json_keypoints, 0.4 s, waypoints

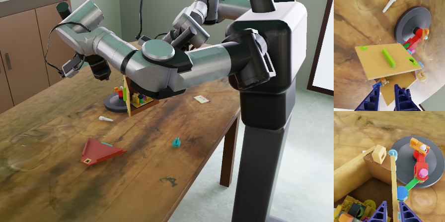R 428 78 208, 72 5 -69, 14 -99 7, 16. L 454 274 276, 21 -51 -83, 72 -49 48, 18. Camera -241 1130 788, 40 -76 -51, -88 -47 0
{"right": {"points": [341.0, 71.7, 290.8, 425.1, 95.8, 206.7, 430.2, 60.7, 209.3]}, "left": {"points": [428.6, 335.3, 376.4, 467.2, 264.8, 285.3, 440.0, 283.3, 267.2]}}

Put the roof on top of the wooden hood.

{"right": {"points": [326.4, 61.2, 309.7, 411.1, 85.0, 226.2, 416.3, 49.6, 229.0]}, "left": {"points": [421.0, 346.4, 342.6, 455.3, 287.2, 242.3, 426.5, 306.4, 228.1]}}
